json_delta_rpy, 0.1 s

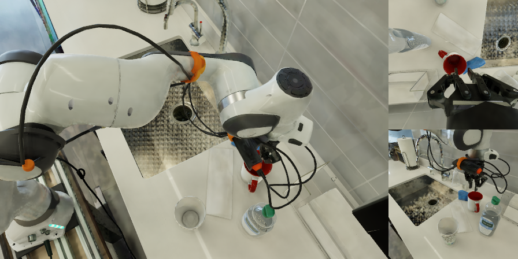R 642 -236 154, 3 2 -100, 12 99 2, 36. Camera 314 -414 895, 24 40 -88, 86 -52 0

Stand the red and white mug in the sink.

{"arm": {"position": {"x": -1.0, "y": -4.5, "z": -1.6}, "rotation": {"roll": -0.2, "pitch": 0.2, "yaw": -0.2}, "grip": 0.42}}
